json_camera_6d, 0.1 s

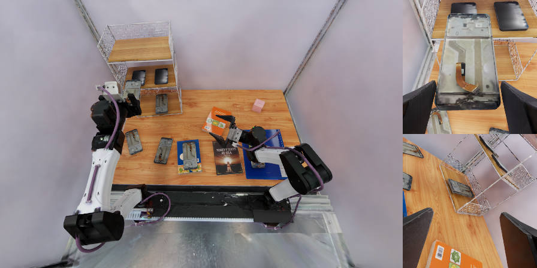R 65 -42 759, -95 -32 1, 30 -92 -24, 84. L -321 -141 702, -6 -78 62, 100 -7 1, 76. Camera 864, -1 -51 -86
{"right": {"position": [0.065, -0.042, 0.759], "rotation": [-0.087, 0.226, -0.970, 0.304, -0.921, -0.242], "gripper": 0.084}, "left": {"position": [-0.321, -0.141, 0.702], "rotation": [-0.030, -0.618, -0.785, 0.998, -0.068, 0.015], "gripper": 0.076}}

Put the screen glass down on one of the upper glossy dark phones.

{"right": {"position": [0.065, -0.042, 0.759], "rotation": [-0.086, 0.227, -0.970, 0.304, -0.921, -0.242], "gripper": 0.084}, "left": {"position": [-0.332, -0.191, 0.707], "rotation": [-0.017, -0.534, -0.846, 0.996, -0.088, 0.035], "gripper": 0.061}}
